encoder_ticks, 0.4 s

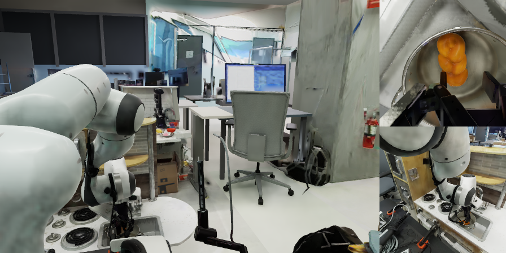R joints -23 71 11 -86 -33 157 61, 641 -124 44, 5 -3 -100, 77 64 1, 51. Camera -366 -193 719, 95 -21 -22, -21 -98 0
1785,2855,2177,1072,1671,3831,2740,51

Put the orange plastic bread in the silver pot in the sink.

1744,2642,2209,874,1685,3799,2739,88
